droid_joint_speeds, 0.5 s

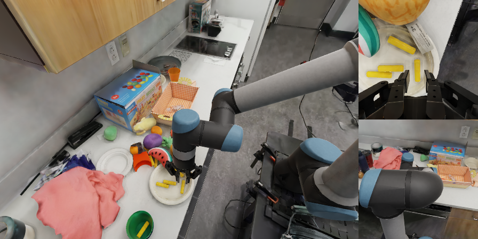R joints -172 -82 120 -126 -80 86, 430 240 56, -6 16 -98, -98 -22 2, 26. Camera 342 486 685, 26 -62 -74, -92 -39 0

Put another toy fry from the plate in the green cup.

[0.00, 0.03, 0.02, -0.05, 0.00, -0.02, 0.70]
